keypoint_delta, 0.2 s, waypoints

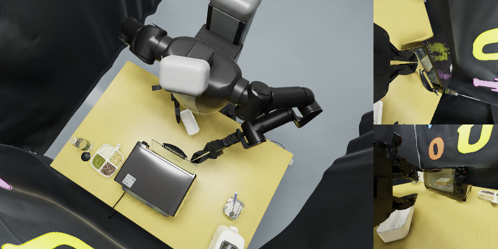R -45 1320 364, 9 34 -94, -4 94 34, 44. L 30 1273 141, -80 46 -37, -42 -1 91, 0. Camera 1455, 0 97 25, 100 0 0

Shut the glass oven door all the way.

R500500500500496498500505501 L493493487500499500500499500
